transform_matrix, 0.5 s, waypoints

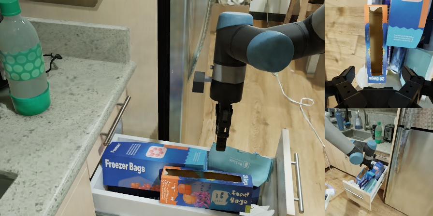R 481 -192 -91, -7 27 -96, 28 -92 -28, 85. Camera 327 478 511, 34 -73 -60, -91 -42 0
matrix: 0.956 0.285 -0.066 0.481 0.292 -0.916 0.274 -0.192 0.018 -0.281 -0.959 -0.091; gripper: 0.085

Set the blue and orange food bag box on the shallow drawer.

matrix: 0.955 0.288 -0.071 0.480 0.296 -0.913 0.280 -0.188 0.016 -0.288 -0.957 -0.095
